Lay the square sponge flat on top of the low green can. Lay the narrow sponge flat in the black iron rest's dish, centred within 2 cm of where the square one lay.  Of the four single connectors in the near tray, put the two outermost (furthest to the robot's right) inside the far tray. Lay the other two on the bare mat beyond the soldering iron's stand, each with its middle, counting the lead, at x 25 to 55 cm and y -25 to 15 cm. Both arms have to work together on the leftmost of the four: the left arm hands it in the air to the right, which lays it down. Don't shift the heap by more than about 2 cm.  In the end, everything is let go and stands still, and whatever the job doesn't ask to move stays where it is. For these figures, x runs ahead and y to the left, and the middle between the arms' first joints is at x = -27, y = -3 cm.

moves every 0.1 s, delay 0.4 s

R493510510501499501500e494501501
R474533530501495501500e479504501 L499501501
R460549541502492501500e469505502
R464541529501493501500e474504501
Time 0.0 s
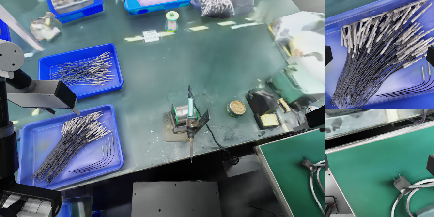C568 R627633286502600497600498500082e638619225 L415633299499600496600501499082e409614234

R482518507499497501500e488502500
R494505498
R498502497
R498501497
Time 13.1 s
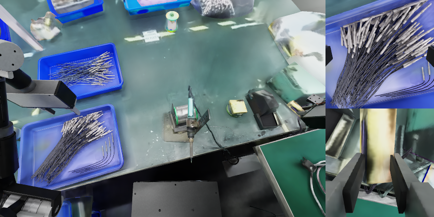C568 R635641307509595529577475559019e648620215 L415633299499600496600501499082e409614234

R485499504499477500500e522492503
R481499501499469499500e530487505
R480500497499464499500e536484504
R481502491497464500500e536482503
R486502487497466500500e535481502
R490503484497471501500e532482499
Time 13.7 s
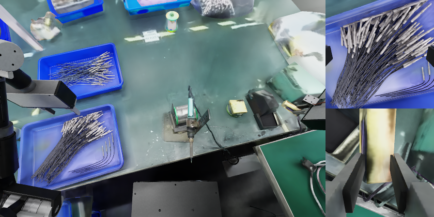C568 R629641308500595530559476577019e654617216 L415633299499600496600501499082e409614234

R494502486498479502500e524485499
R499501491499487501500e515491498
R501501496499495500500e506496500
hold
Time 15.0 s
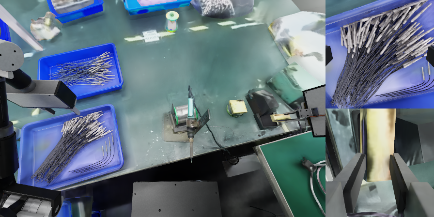C568 R619643301481596518494480598018e674607217 L415633299499600496600501499082e409614234

R500500500
R500500500500500500505
R500503501
R500501500500500500505
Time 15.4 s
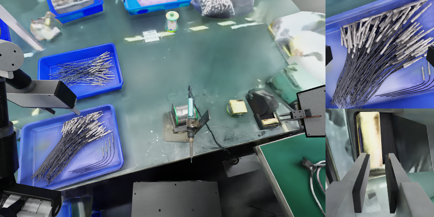C568 R618648302481596519495480598011e673608215 L415633299499600496600501499082e409614234

hold
R500500500500500500505
hold
R500500500500500500505
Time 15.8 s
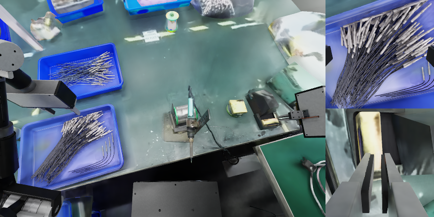C568 R618649302481596519495480598004e673608215 L415633299499600496600501499082e409614234

hold
R496505500493498496537
R492509500487496491537
R493504503493498495513
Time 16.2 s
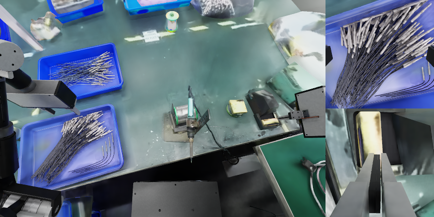C568 R618649302481596519495480598000e672608216 L415633299499600496600501499082e409614234

R494504502496499497500
R496508500493498495500
R495505501496498498500
R497505501499499500500
R499508500
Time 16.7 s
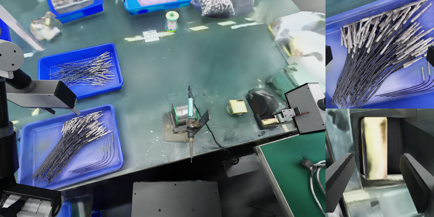C568 R616652301489599506490493599037e667608225 L415633299499600496600501499082e409614234

R499506500499500499500
R499506499
R499507500
R500507500
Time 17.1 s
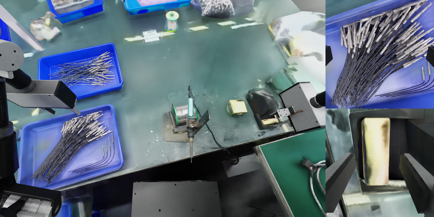C568 R615654302492600501489498599037e664608229 L415633299499600496600501499082e409614234

R500504500
R499503500
R499504500
R500503499
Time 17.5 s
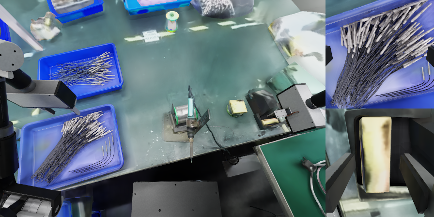C568 R615657302493600500489499599037e664608229 L415633299499600496600501499082e409614234

R500501499500500500495
R500501500500500500495
R500500500500500500492
R500500500500500500492
